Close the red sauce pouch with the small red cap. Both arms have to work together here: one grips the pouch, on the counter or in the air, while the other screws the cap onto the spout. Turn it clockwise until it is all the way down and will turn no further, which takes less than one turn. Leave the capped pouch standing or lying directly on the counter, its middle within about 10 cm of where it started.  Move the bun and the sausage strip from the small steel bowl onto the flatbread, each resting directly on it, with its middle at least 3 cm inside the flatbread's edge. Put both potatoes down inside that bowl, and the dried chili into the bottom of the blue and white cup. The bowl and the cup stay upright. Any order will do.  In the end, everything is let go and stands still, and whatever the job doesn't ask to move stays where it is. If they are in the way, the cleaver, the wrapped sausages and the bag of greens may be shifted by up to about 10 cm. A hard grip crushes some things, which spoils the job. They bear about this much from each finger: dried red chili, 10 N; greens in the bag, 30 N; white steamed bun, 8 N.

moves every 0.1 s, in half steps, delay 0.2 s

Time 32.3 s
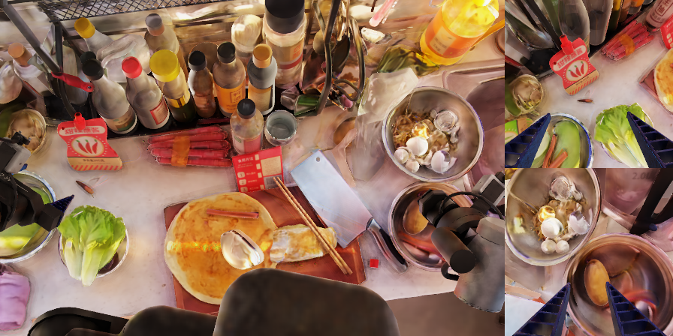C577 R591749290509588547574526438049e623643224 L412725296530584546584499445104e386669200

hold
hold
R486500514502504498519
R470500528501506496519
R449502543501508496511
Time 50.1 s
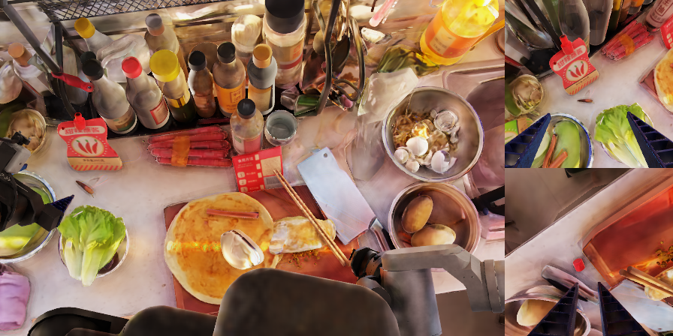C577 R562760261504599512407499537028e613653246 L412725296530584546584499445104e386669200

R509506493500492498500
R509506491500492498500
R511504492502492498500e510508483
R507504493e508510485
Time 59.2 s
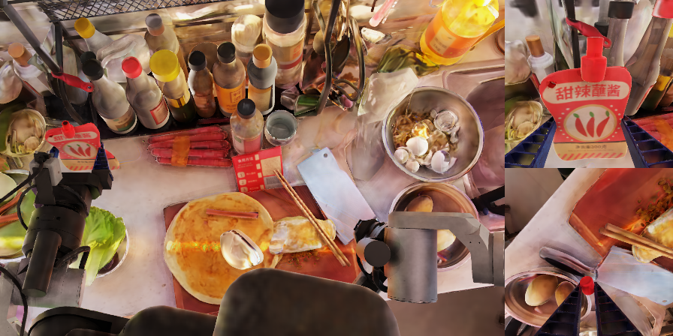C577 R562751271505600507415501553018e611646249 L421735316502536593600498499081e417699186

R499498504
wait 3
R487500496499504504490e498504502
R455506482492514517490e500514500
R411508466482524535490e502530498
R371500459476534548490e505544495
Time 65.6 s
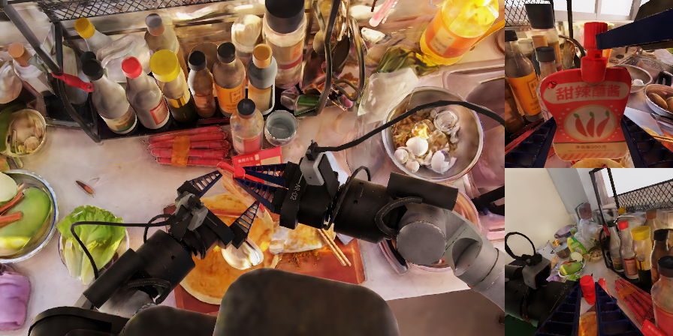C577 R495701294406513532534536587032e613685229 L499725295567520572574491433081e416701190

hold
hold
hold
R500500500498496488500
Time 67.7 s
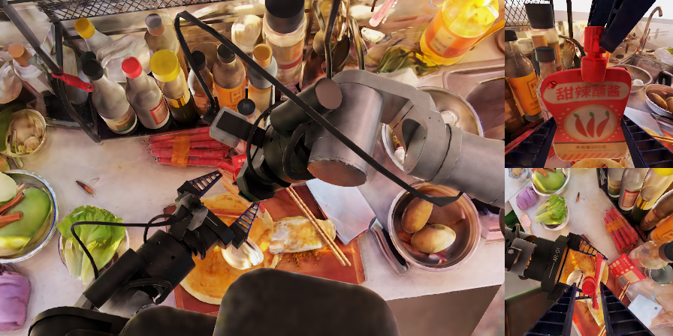C577 R496703293454589497539523589034e583641269 L499725295567520572574491433080e416701190

R500496502489490467500
R501496504489490467500
R501496504490492471500
R500496502490492473500
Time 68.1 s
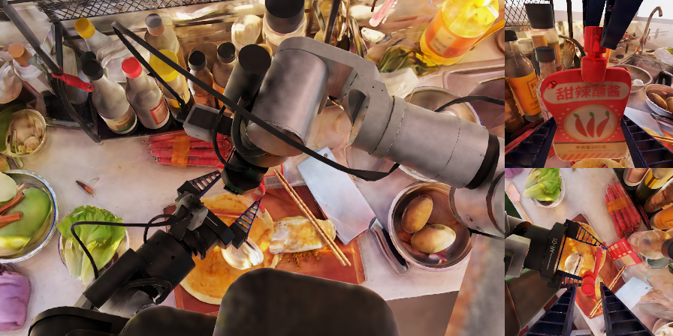C577 R496703293477597487537521590034e567636273 L499725295567520572574491433080e416701190

R500498502494496485500
hold
hold
hold
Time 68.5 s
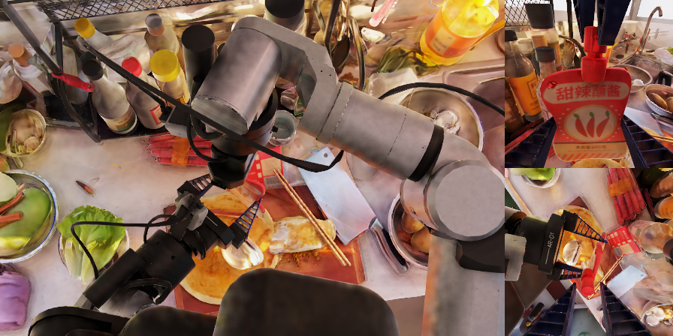C577 R496702294489598482536520591034e555635274 L499725295567520572574491433080e416701190

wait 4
R498500500
R498500500500500500495
R498500500500500500495
R500500500500500500495
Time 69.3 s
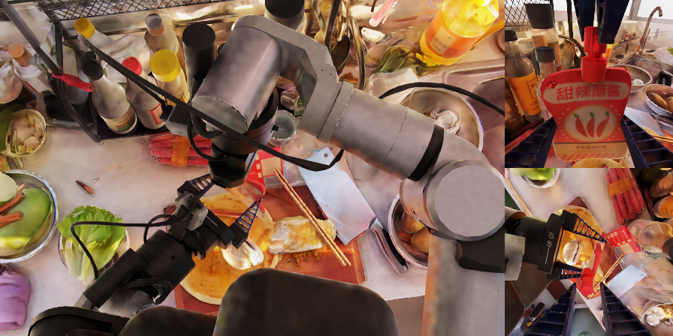C577 R496702294489598482537521591032e555635274 L499725295567520572574491433080e416701190

R500500500500500500495
R500500500500500500495
R500500500500500500495
R500500500500500500495
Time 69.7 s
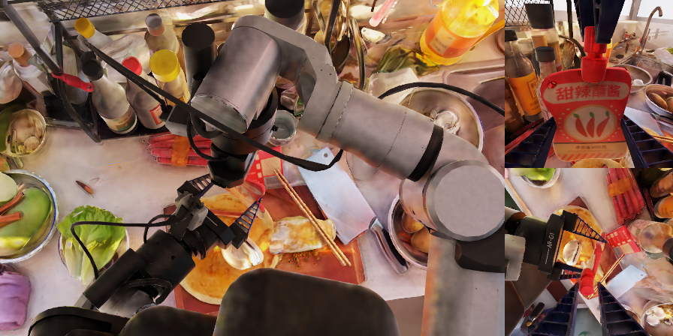C577 R496702294489598482537521591025e555635274 L499725295567520572574491433080e416701190

R500500500500500500495
R500500500500500500495
R500500500500500500495
R500500500500500500495
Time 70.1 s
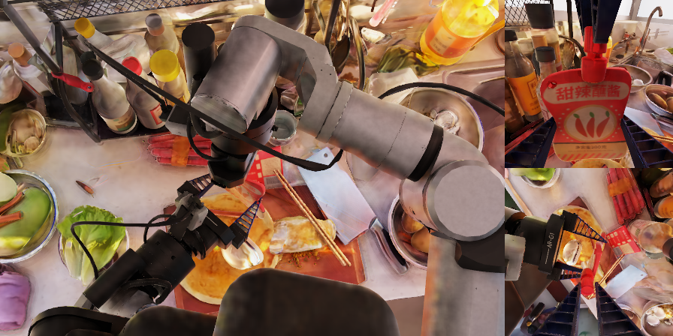C577 R496702294489598482537521591019e555635274 L499725295567520572574491433080e416701190

R500500500502500500495
R500500500502500500495
R500500500500502500495
R500500500495548493508
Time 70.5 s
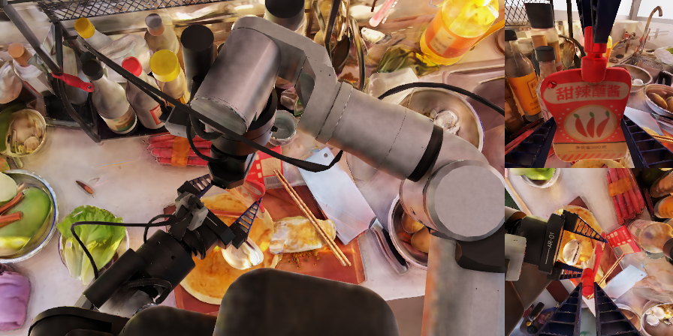C577 R496702293489598483536520591017e555635274 L499725295567520571574491433080e416701190

R500500500490594485500
R500502500487606482500
R500502500487604482500
R500502500487604482500
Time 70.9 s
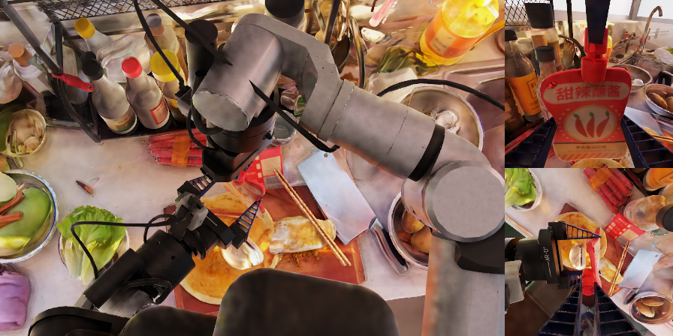C577 R496702294489598483581519556017e555634274 L499725295567520571574491433080e416701190

R500500500488606484500
R500500500490606483500
R498500500490606483500
R498500500490604483500
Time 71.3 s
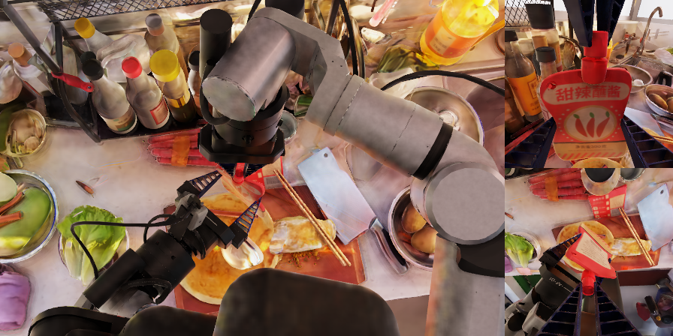C577 R496703294488598483597508479017e556631273 L499724295567519572574491433080e416701190

R498500500490604483500
R498500500490604483500
R496500501490606483500e520494497
R496500501490606483500e520496497
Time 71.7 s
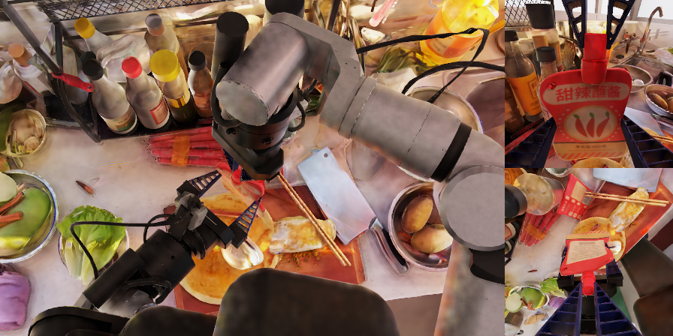C577 R496703294489598483552492415017e560628272 L499725295567520572574491433080e416701190

R494500501490608485500
R494498503490606485500
R497498505490604483500
R495498507492606483500e501488496
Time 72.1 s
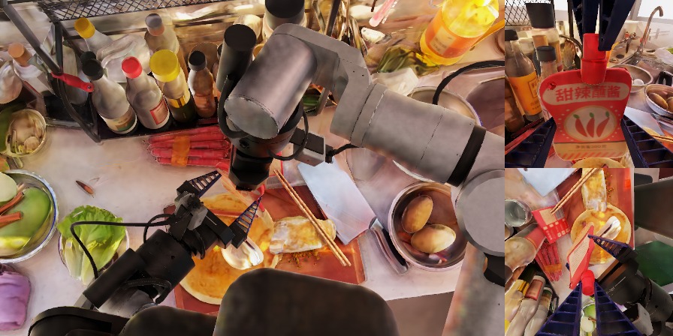C577 R497704294489598483473481406017e563625271 L498725295567520572574491433080e416701190

R493498507494606483500e500494498
R491496505492608485500
R493496505492608485500 L502498498
R495498505497560490516 L502498498
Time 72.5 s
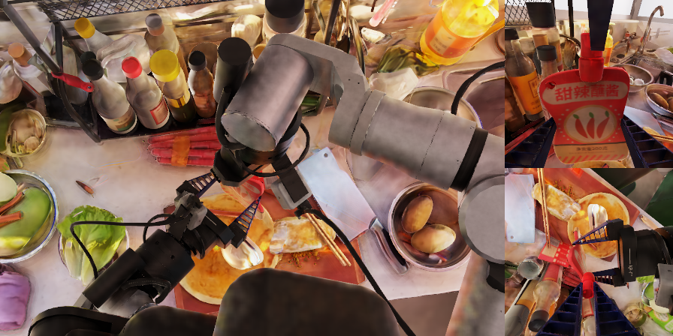C577 R497704294490598483411484457016e562622269 L498725295567520572574491433080e416701190

R497500505502512498516e498504502
R498500500500500500510e505510505
R497500496
hold
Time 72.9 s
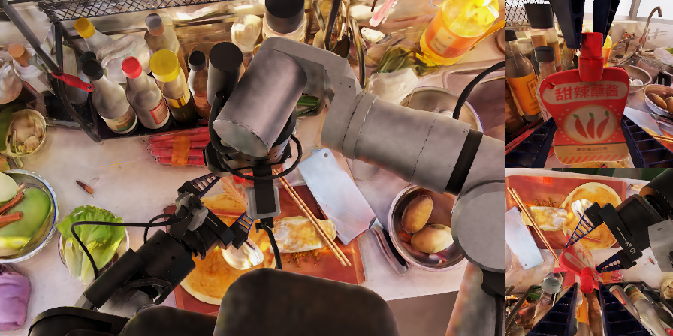C577 R497704294490598485403487481032e560619268 L499725295567520571574491433080e416701190

hold
hold
R500484502
R503468504
R503458508
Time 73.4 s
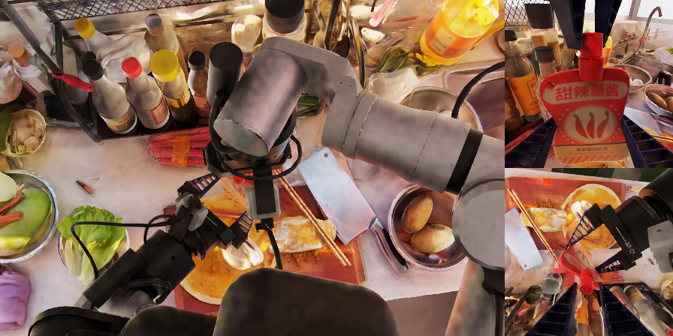C577 R497703294490598484403487481032e561620268 L499725295567520571574491433080e416701190

R505458509e508504501
R503476508e509510505
R498492502
hold
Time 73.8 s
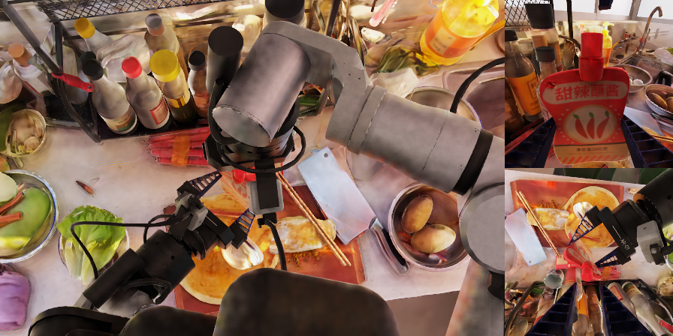C577 R498696295490598484403487481032e561619268 L499725295567520572574491433080e416701190

hold
R513498508500504500500e510500499
R542494531502514500500e530498496
R584488555504526501500e559498490
R627488572504538501500e584498481
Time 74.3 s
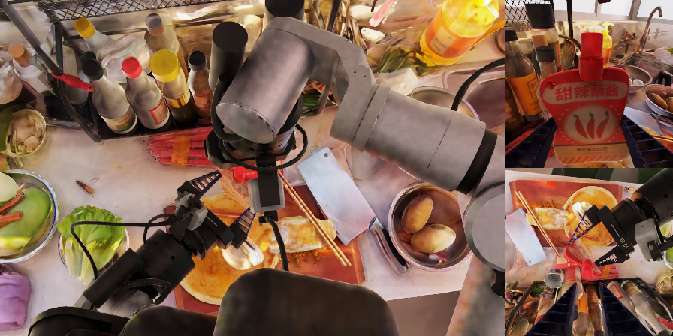C577 R500695297489598485402486484032e566619267 L499725295567520572574491433080e416701190

R663490571502546500500e599500470
R692494563500554500500e607504459
R710498546500558500500e612506447
R719506523498558498500e608510435
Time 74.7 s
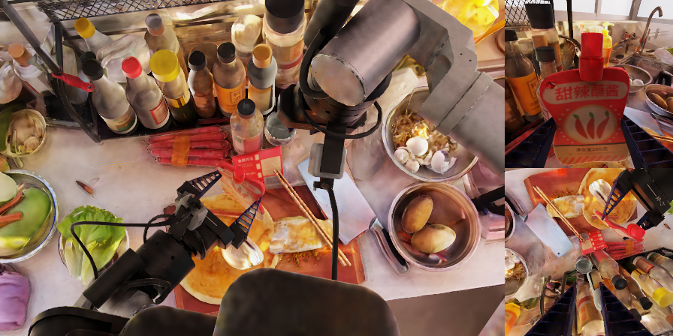C577 R531692311484598492402485515032e583619261 L499725295567520572574491433080e416701190

R707514496496554501500e598512430
R689518478496552501500e583512428
R661518466496544501500e566512433
R618516464496532501500e547510447
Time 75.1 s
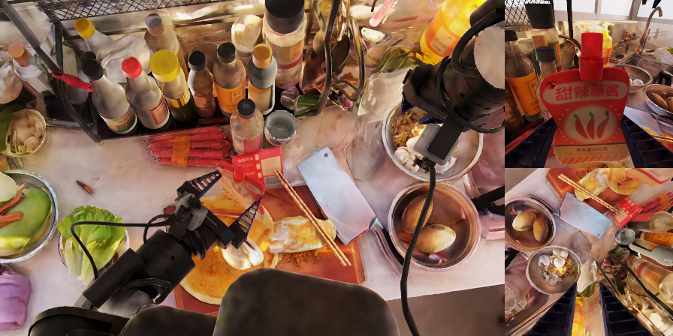C577 R574693313482598498416485552032e602621249 L499725295567520572574491433080e416701190

R571512474496518499500e526508468
R527506488498508498500e509504489
R506502497
hold
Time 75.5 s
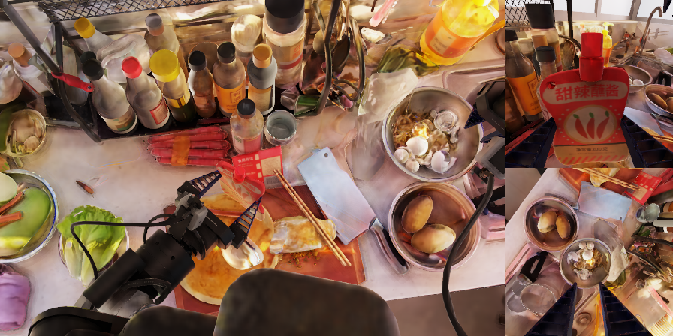C577 R590696308482598498425487565032e610623241 L499725295567520572574491433080e416701190

hold
hold
L484506512498496502490e502502500
L437520543497482506490e506502497
L375536575497464510490e511502494
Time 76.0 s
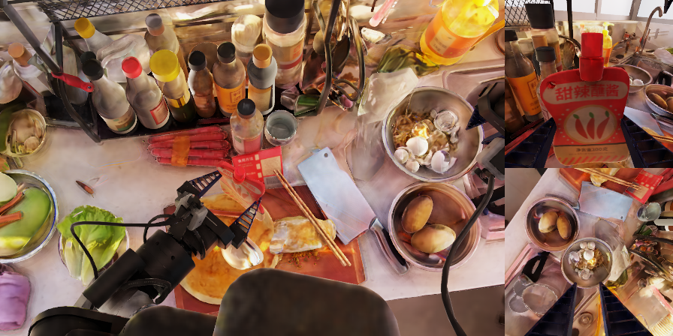C577 R590696307482598499425487565032e610623241 L497725296566520572574491434080e416701190

L319546591496450515490e515502490
L276542587496442517490e516502488
L255528569496440517490e516500488
L265516542498442512490e515500488
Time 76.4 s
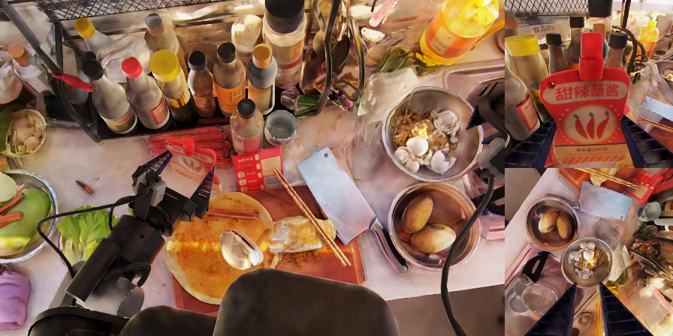C577 R590696307482598499425487565032e610623241 L464732312538527589592497462080e418701188

L305506518499452510490e513498488
L377504503501470506490e509498493
L449502499501488504490e504500497
L488502500
